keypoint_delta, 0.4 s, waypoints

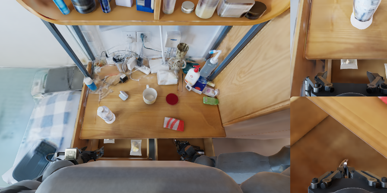R 216 965 61, -22 88 43, 75 -13 65, 8. L -265 761 19, 0 93 37, 100 0 0, 89. Camera 834, 0 93 38, 100 0 0

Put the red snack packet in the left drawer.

R499501501481503482519497516 L500500500505500500496500500
